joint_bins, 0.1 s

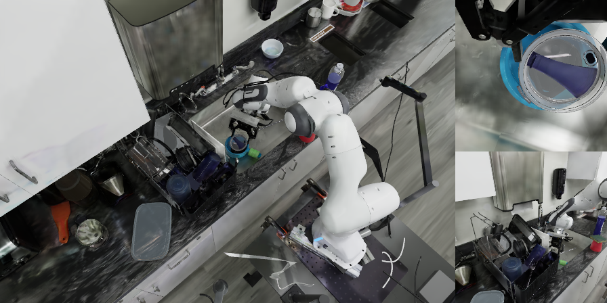R joints -21 58 7 -87 23 122 36, 592 -64 78, -21 50 -84, -93 -35 2, 84. Camera 49 510 1491, 34 -31 -89, -67 -74 0

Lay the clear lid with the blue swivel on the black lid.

128 129 128 129 128 128 128 126
